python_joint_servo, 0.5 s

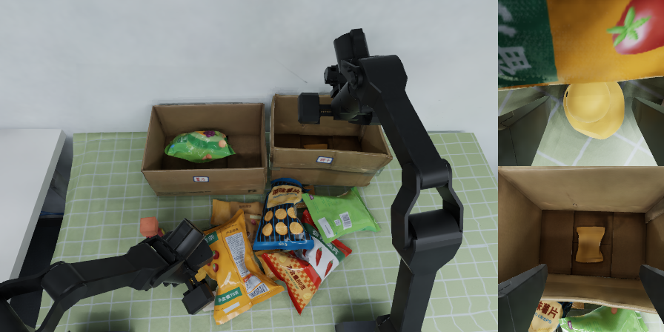R joints 7 120 119 -68 1 10, 479 -240 246, 36 2 -93, -3 -100 -4, 76. L joints -43 98 35 -11 5 15, 198 97 19, 14 -24 -96, -86 -51 0, 64. Camera 3 -29 878, 50 -2 -87, -4 -100 0
right.servo_j([0.131, 2.095, 2.069, -1.179, 0.023, 0.170])
right.gripper.move(0.076)
left.servo_j([-0.753, 1.712, 0.609, -0.197, 0.080, 0.265])
left.gripper.move(0.064)

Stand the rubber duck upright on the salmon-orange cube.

left.servo_j([-0.752, 1.737, 0.608, -0.183, 0.080, 0.265])
left.gripper.move(0.050)
